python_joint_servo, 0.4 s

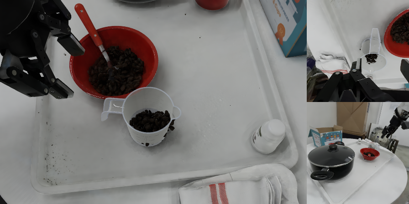R joints -72 33 45 -132 -83 168 48, 546 -158 183, 39 -4 -92, 7 100 -1, 66. Camera 665 -385 551, -1 45 -89, 100 4 1
arm.servo_j([-1.261, 0.574, 0.789, -2.304, -1.448, 2.931, 0.840])
arm.gripper.move(0.066)

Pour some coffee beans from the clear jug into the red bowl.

arm.servo_j([-1.291, 0.583, 0.808, -2.312, -1.415, 2.937, 0.785])
arm.gripper.move(0.065)
